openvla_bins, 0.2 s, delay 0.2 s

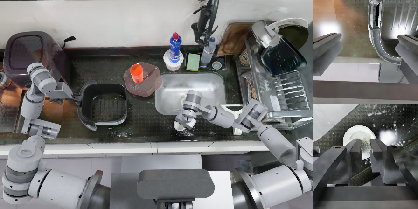R 145 107 1265, 4 20 98, 83 54 -15, 11. L -435 -8 1165, 1 34 94, 100 -1 -1, 74. Camera 1298, 0 -34 -94

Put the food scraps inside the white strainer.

127 129 128 128 128 128 7 128 128 128 128 128 128 254
